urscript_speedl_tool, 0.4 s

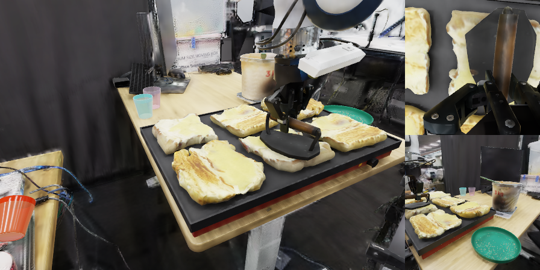R 199 251 492, 9 100 0, -86 8 -51, 21. Camera 382, -1 48 88, 100 2 0

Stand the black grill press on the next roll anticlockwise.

speedl(in_tool([-0.001, 0.001, 0.001, 0.00, 0.00, 0.00]), a=5)
rq_move(255)
